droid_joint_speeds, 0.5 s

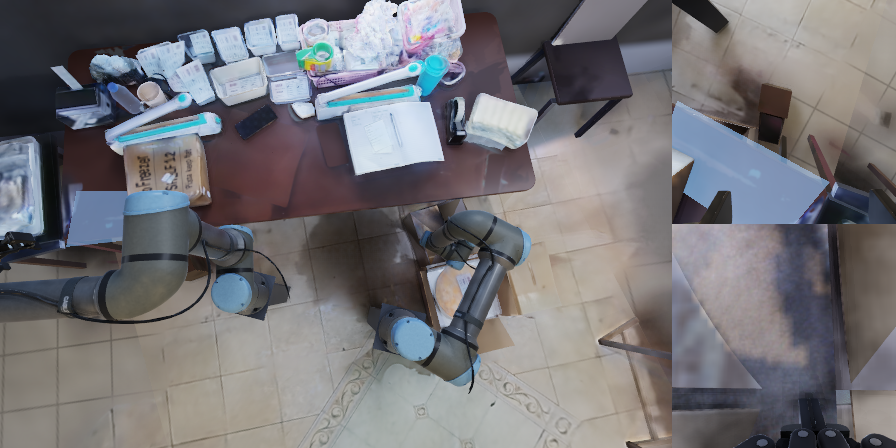R joints -106 -182 -90 11 100 -47, 503 -514 -484, 22 13 -97, 53 -85 0, 0. L joints 18 -94 -84 -92 89 238, -29 819 339, 0 -1 -100, -77 64 0, 87. Camera 81 -27 1258, 19 5 -98, 24 -97 0

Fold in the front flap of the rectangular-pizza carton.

[0.00, 0.02, -0.02, -0.01, 0.00, 0.00, 1.00, 0.00, 0.00, 0.00, 0.00, 0.00, 0.00, 0.00]
